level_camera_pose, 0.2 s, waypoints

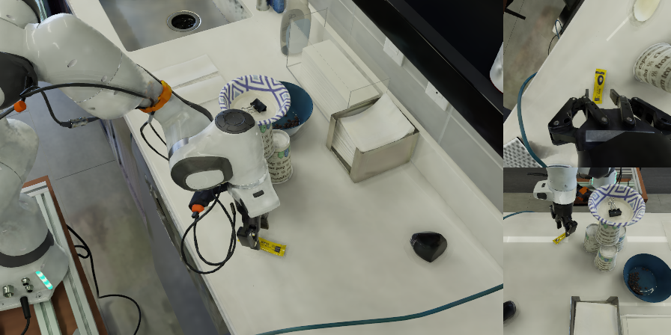R 33 1120 733, 15 99 -6, 34 1 94, 50. Camera 1158, 1 77 64, 100 -2 0
R508780433515599494534501594050

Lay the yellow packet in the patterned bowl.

R511786433516599495533500594050
